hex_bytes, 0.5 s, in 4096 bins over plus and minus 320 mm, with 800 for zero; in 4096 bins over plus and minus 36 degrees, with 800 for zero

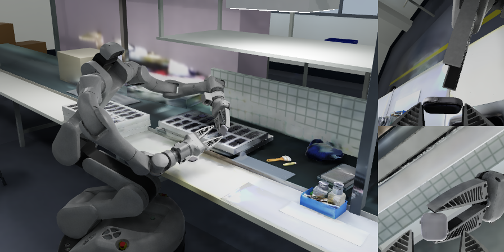R 120 650 1684, 74 -16 65, -60 -59 54, 52. L 163 644 1728, 8 41 -91, -50 81 32, 43. Camera 810, 0 34 94, 100 0 0

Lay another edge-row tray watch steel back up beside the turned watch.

7DD7F88137F07B58228DE8027F480884181C77BAE9
